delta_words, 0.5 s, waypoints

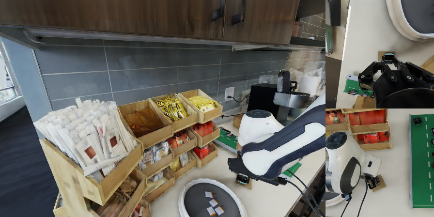R 340 501 457, 10 98 16, -84 -1 54, 36. Camera 528, -1 32 95, 100 4 0

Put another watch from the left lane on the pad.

R right 9 down 4 away 1 tipaway 1 tipright 1 close 36
